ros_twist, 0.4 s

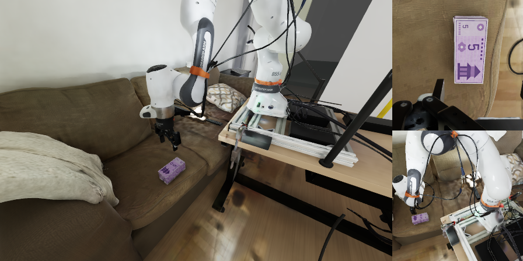R 294 467 363, 0 0 -100, -99 14 0, 88. Camera -76 812 779, 44 -70 -56, -85 -53 0

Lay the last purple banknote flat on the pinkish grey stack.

finished: true
